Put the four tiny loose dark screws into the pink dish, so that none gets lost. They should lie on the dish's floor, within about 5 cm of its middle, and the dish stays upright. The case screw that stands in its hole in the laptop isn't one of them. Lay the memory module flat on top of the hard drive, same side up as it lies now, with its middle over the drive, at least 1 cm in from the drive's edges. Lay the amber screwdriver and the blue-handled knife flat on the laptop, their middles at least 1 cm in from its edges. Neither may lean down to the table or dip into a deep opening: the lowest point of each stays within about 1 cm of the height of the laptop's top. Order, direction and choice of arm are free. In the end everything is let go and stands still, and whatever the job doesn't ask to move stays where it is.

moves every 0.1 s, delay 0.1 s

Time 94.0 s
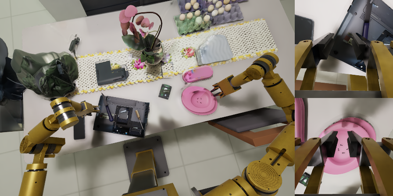C579 R606738306500600499547499412019e656655264 L416735271500600500593501536037e373669231

done
